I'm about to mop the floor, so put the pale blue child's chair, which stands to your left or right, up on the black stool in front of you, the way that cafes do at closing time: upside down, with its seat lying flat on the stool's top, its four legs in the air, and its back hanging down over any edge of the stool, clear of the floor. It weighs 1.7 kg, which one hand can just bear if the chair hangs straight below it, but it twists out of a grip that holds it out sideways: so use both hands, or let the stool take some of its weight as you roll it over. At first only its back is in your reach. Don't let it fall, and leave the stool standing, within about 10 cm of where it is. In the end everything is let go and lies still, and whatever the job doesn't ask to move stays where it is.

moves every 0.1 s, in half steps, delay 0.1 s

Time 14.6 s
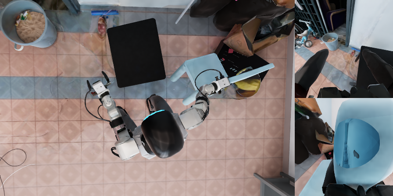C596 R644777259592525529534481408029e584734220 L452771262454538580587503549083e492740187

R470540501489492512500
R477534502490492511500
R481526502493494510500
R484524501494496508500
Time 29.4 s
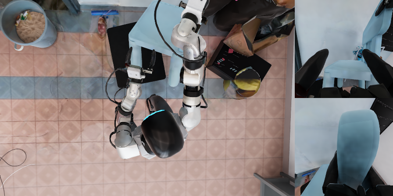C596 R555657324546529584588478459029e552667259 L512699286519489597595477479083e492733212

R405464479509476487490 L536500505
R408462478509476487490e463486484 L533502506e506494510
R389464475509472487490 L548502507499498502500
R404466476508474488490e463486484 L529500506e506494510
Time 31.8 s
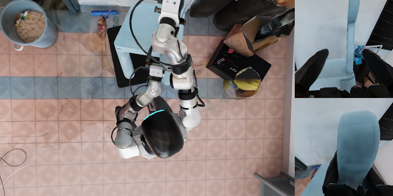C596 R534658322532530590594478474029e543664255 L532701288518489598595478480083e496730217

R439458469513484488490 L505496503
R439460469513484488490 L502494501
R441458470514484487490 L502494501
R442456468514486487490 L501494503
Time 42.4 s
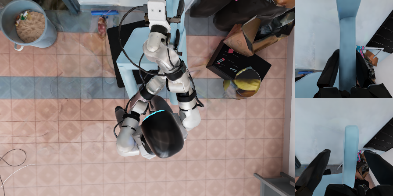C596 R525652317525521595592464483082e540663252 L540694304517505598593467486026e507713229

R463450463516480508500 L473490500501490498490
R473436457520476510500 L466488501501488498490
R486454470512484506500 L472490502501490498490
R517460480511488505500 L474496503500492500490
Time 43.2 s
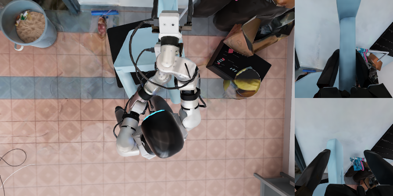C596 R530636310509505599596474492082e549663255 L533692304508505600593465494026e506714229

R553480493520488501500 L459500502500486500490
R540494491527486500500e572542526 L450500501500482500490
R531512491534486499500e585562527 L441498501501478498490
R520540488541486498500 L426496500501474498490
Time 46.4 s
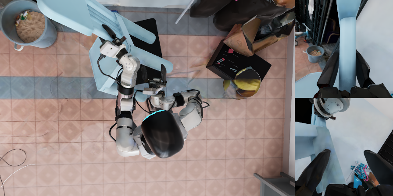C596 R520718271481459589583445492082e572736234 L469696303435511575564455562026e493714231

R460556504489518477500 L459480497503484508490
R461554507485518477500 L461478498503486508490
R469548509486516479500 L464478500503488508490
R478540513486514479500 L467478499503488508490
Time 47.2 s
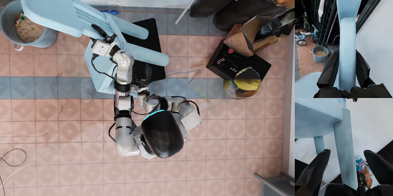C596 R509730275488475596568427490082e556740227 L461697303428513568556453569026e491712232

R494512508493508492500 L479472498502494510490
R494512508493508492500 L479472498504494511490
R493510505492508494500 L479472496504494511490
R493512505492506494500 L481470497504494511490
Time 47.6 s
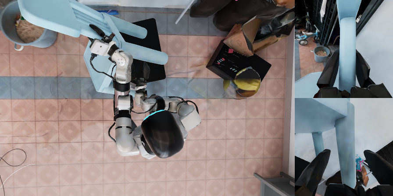C596 R507732276491478597564424488082e552740227 L459698303426514566554454570026e491711232

R493512505492506494500 L483468498504494511490
R495510504494504495500 L483468498504494511490
R497506501 L486468497504496511490
R501504498 L488470496504496511490
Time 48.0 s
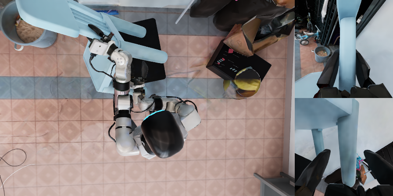C596 R506733278493481598561421489082e550740227 L458698303425514565553453571026e491710233

R500502496 L488470496504498511490
L488470496504498511490
L492474498502498510490
L498482499501500507490
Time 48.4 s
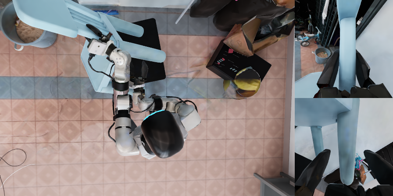C596 R506733277493482598560421489082e550740227 L456695303424511564553455571026e490710233

L502490501
hold
hold
hold
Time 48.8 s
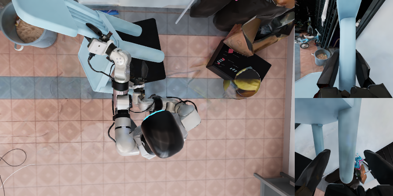C596 R506733277493482598561421490082e550740227 L457694303424509565555456571026e490709233

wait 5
R501498512496502500500
R502496523492504498500
R503492538490506497500
R503494547488506496500
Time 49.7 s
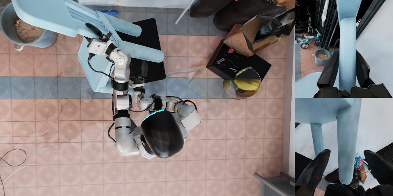C596 R506732280495485599560420491082e549739228 L456694303424509564555456571026e490709233

R504496549490504497500
R505498547494502499500
R503500533
R501500530
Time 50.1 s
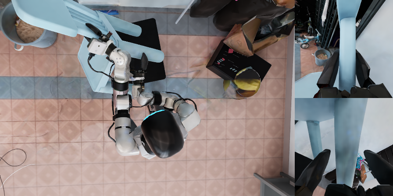C596 R506731287496489599559420493082e548737233 L456694303424509564555456571026e490709233

R500500527
R501498530
R501498525
R500498518
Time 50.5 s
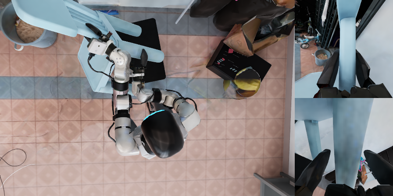C596 R506731291496489599559420494082e547737235 L456694303424509564555456571026e490709233

R501498516
R502498519502500501500
R501496521
R501498521
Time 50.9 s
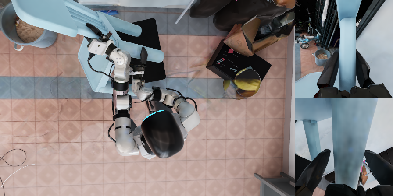C596 R506731293495489599559420494082e547736236 L456694303424509564555456571026e490709233

R502496514502502501460
R504498511502502501460
R503496508502502501460
R502498505500500500460
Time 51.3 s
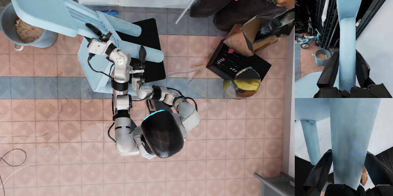C596 R506731294495488599559420493064e547736237 L456694303424509564555456571026e490709233

R502498505500500500460
R502498505500500500460
R502498505
R502498505
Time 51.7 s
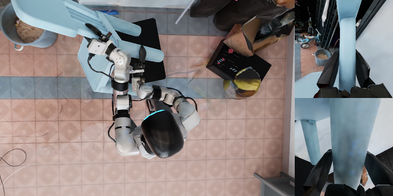C596 R506731295495488599559420493064e547736237 L456694303424509564554455571026e490709233

R503498504
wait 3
R503496504499500497490 L499504502500500496490
R504492506501498494490 L497506501501498494490
R506484510503496486490 L491512500501494485490
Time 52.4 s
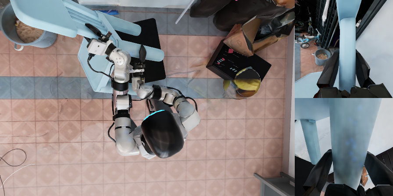C596 R506730295495489599559419494064e548735239 L456694303424510564553454571026e490709233

R507478513503492481490 L485518499501492480490
R510470516503490472490 L479528498500490473490
R512466517503488468490 L477534497501488467490
R511462522503486463490 L477542497501488462490
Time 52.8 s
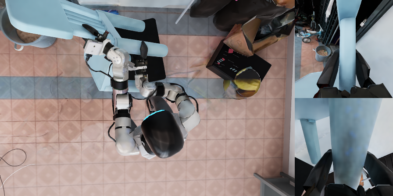C596 R508725299487488598547412496064e552731246 L452696302422520559541445573026e490706234

R511462522504486462490 L477546497502486461490
R505462521504486462490 L476552494502486461490
R505464521505486460490 L477558493500486460490
R498466521505486460490 L477560488500486460490
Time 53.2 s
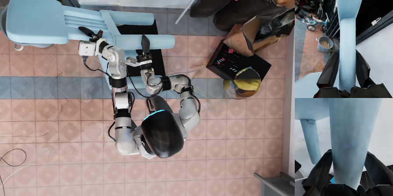C596 R509718303475491596525403497064e558722256 L449703301423537552520436574026e490703235

R493466519505486460490 L480564490500486460490
R490470520505486460490 L483566489500486460490
R490470520507486461490 L488570489501486458490
R485474517507486461490 L491574487501486458490
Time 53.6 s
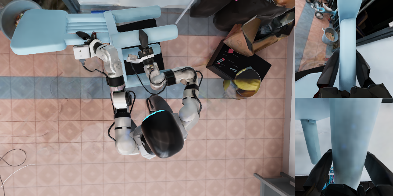C596 R508713307464497593500400497064e561708263 L446713299429554546497432574026e488701235

R482474518507486463490 L492576485503486459490
R479476519507486463490 L497578485503486459490
R478478518508484462490 L499582484503486459490
R476484517507484461490 L505588482502486456490
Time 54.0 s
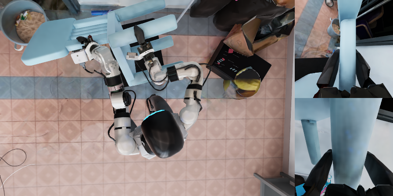C596 R504709309455504589477403493064e561695266 L445724296439568542474434570026e487702235

R475488514507484461490 L510592480502486456490
R473492513508486462490 L515596479502486456490
R473492513509486464490 L519592480501486458490
R482492513508492475490 L518566487499492470490
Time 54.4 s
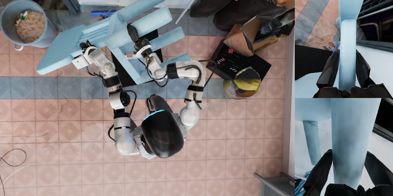C596 R499709310448515584455411488064e559686265 L447737292453579538452441565027e486704234

R485490512508494479490 L521558490500494473490
R484490510507494481490 L519558489499494475490
R484488510509492482490 L522560489500494473490
R488484510510494489490 L521550490497500479490
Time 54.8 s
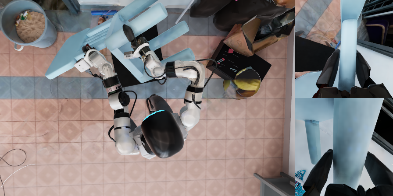C596 R497711311446522581444419485065e557682265 L448744291460584537442445560028e485705234

R488480510508496493490 L520544492498500481490
R487476512510498494490 L519538494497502483490
R487476512510498494490 L521540495497502483490
R488478510509498496490 L522540493497502485490
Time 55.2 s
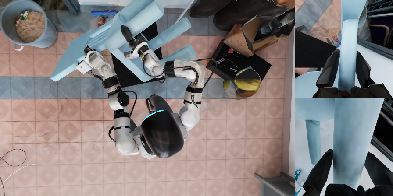C596 R495712311445525580439422483065e556681265 L449747290464585537437448557028e485706233

R491478509509498496490 L522538493497502485490
R491476509508498497490 L520536492497502485490
R490474511511498496490 L521536495497502485490
R491476509508498497490 L522536493497504485490
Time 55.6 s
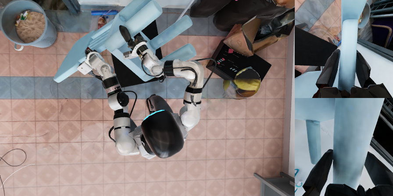C596 R494713311445528579436425482065e555680264 L450750290467587537433450556028e485707233

R493474510509498500490 L522532493496504487490
R495470511510500503490 L518524496496506489490
R495468511511500505490 L517520497497506492490
R496468512511502505490 L517520497497506492490
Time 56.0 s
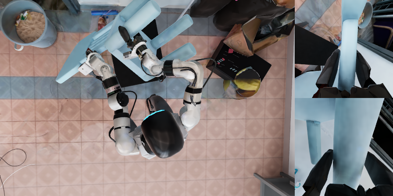C596 R494713311445529578435426481065e555680264 L450751289468587537432452555028e485707233

R496468512511502505490 L515520497497506492490
R497472510509502505490 L517522497496508491490
R500474509507502504490 L518522496495508493490
R500476509506502505490 L516520495494506495490
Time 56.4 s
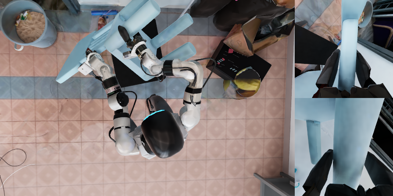C596 R494713311445530578434427481065e554680264 L451752290470587538432452555028e485707233

R498474508508500506490 L510516494496504495490
R498474508508500506490 L509514496495502497490
R499476506508500506490 L509512496
R497478505506500505490 L507512495
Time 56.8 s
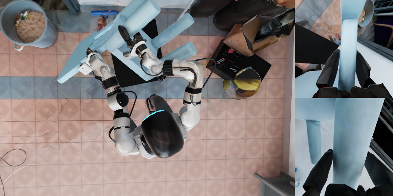C596 R494713311445530578433428481065e554680264 L451752290471588538432453557027e484707233

R496480503506500505490 L505512494
R496480503506500505490 L505510496
R496480503506500505490 L505508496
R496482503504500505490 L505508496
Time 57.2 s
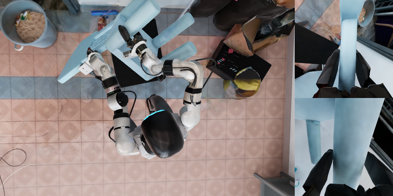C596 R494713311445529579434428481065e555680264 L452752290471588537432453557027e484707233

R497484501 L502506496
R497488501 L500506496
R497490501 L500506496
R499492502 L499504497
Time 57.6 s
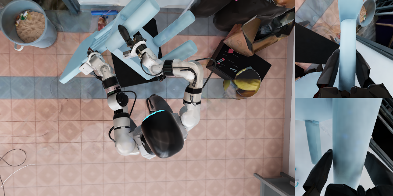C596 R494712311445528579434427480065e554679264 L452753290472588537432454557026e484707233

R499494502
R501496503
L496500498
L496498498
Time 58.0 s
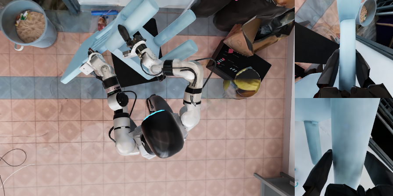C596 R493711312445527579435427480064e554679264 L453753290472589537432455557026e484707233

L496500498
L496498500
hold
hold
hold
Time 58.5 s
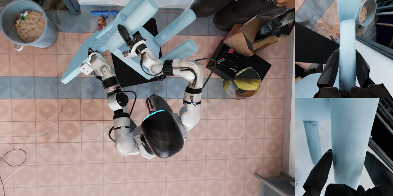C596 R493711312444527579435427479064e554679264 L453753290472589537432455557026e484707233

hold
L498500499500500500540
L498500499500500500540
L499498502502502501540
R496506494 L505494507502504501530
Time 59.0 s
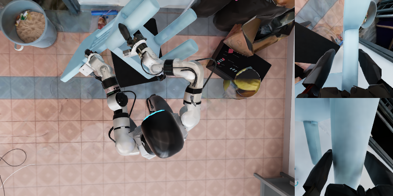C596 R495709313446525580435426480064e555679264 L451754288472589536430455556067e484707233

R492512489 L504496505502504501516
R492512489 L507498504500504500506
R495510493 L500496504
R497506496
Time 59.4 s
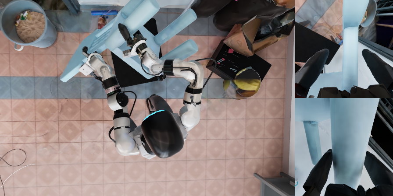C596 R493710312445526579435427479064e555679264 L452753289472589537431455557082e484708233

hold
L503496495501502503500
L505490491499504506500
R500502500 L504480484495508513500
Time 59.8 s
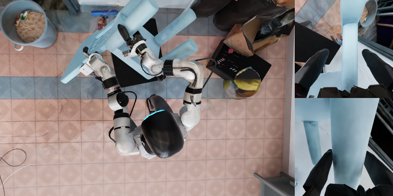C596 R493710312444527579435427479064e554679264 L453754288472589536432455558082e486710232

L501468480494512517500
R498500499500498500490 L506462474491518522500
R497500496 L508452471490522529500
R494500495500494500490 L508442471492524534500
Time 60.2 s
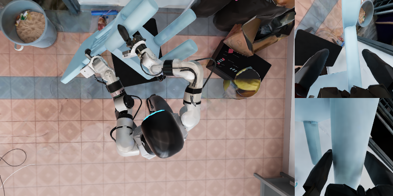C596 R493711311444527579435427479064e554679264 L455749283466588534443452567082e492716229

R490500493500492500490 L506436474494526538500
R488500489500490500490 L504432484496528538500
R486498488501488503490 L503436490496530538500
R486498488501488503490 L503440499497532537500e516504495
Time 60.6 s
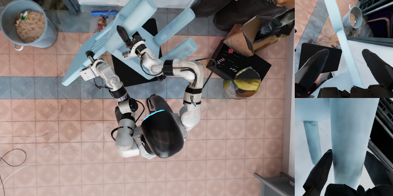C596 R492711310441527576436427476064e555679264 L455739279454580538465444575082e495721226

R486498488502488501490 L504446506498532535500e516502499
R486498488500490500490 L499450511500530536500
R486500488500490500490 L497448514502530537500
R484498487499488502490 L500448518502530535500
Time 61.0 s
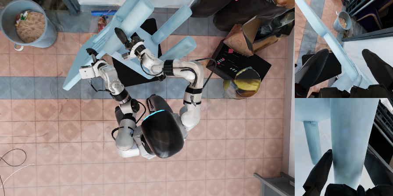C596 R490711309437527573437427473064e555679264 L454729281445569547492440579082e496722226

R482494486501486503490 L502450519502530532500
R480494486501486503490 L505454521502532532500
R480494486501486503490 L508454524502534532500e495496504
R481494488499488502490 L510454525504534531500e495494504
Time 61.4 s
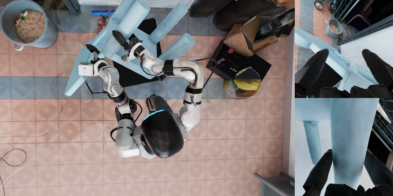C596 R487711306432527568439427468064e555679264 L453720284441557558518440578082e493722226

R480492487501486503490 L505454521502532530500
R479490485501486503490 L506454519502532530500
R476490481501484503490 L509450522504534531500
R476490481501484503490 L517452524504536531500
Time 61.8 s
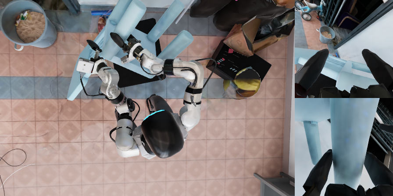C596 R484711304427527563441428463064e555679264 L453711287442544569542444571082e490720227

R474490480499482502490 L517452524503536529500
R472488479501482503490 L519452521503536529500
R472488481500482504490 L519454521503536529500
R472486481500482504490 L522456518503536529500
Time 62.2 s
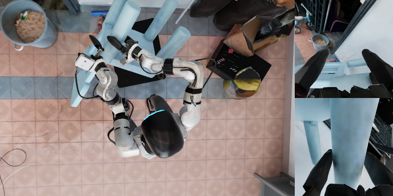C596 R481712301421528555445429457064e554679264 L454702290450532580565454560082e484718227

R472486479500482504490 L522456518502536528500
R472488479498482504490 L524456514500536527500
R472490479498482504490 L523458512500536527500
R471488478498482504490 L526466511498538526500
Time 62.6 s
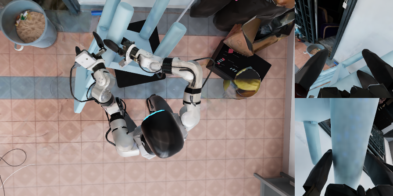C596 R477712298416528547449429451064e553679264 L457693292461522589583467544082e477714227

R471484478500480504490 L527468509499536524500
R469484477499480506490 L529470506497536523500
R471484478497480505490 L531472505494536524500
R471484478497482505490 L533478501494536526500
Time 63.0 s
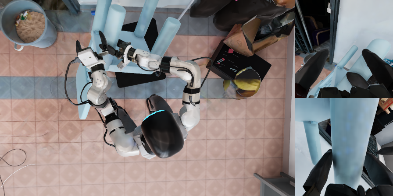C596 R472711294411527536456429445064e551679264 L462686294477518596595484526082e471709226

R472486477497480505490 L532484498493534523500
R480486486497488505490 L525496499494524512500
R483484489495490504490 L523500498493520510500
R485486495495492504490 L521500497495518511500e476482486
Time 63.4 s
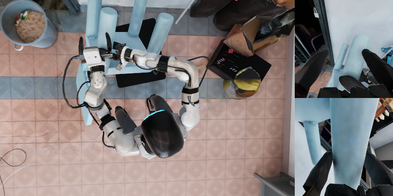C596 R468711290407528526462430440064e549680264 L467684293490520598599498510082e466705225

R485486495495492504490 L518498496495516511500e472478484
R488484496495496506490 L513498497496512503500
R489484495495496506490 L513496500498510499500
R488484496495496506490 L510496498499510502500
